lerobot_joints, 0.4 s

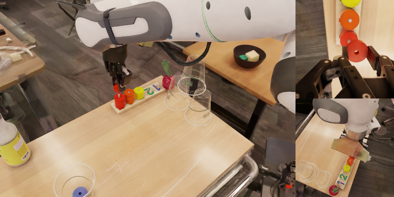R joints 22 48 -42 -78 32 112 -85, 721 -92 111, 0 -1 -100, -89 46 -1, 36. Camera 378 400 620, 31 -65 -69, -90 -43 0
{"j1.pos": 22.0, "j2.pos": 47.7, "j3.pos": -42.0, "j4.pos": -77.6, "j5.pos": 32.1, "j6.pos": 112.2, "j7.pos": -85.0, "grip.pos": 42}

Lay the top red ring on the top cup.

{"j1.pos": 22.2, "j2.pos": 47.2, "j3.pos": -42.0, "j4.pos": -78.6, "j5.pos": 32.2, "j6.pos": 112.5, "j7.pos": -84.9, "grip.pos": 29}
